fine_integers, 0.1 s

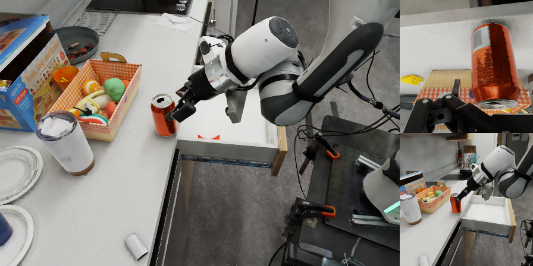R 614 97 297, 68 11 -73, -16 99 0, 88. Camera 341 538 809, 26 -58 -77, -91 -40 0
61386,9697,29709,-1983,23785,739,8820

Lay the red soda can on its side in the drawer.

63788,10450,27777,-1920,23742,811,8820
